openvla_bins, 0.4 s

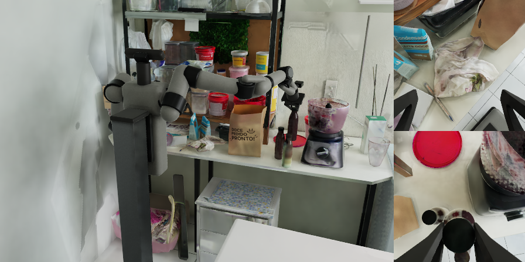R 500 -115 1889, 29 60 74, 85 20 -49, 30. L -51 -107 2030, 68 52 52, 41 32 -85, 89. Base. Camera 838, 0 -94 -34

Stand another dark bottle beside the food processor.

131 163 139 127 132 128 0 128 128 128 128 128 128 254 128 128 128
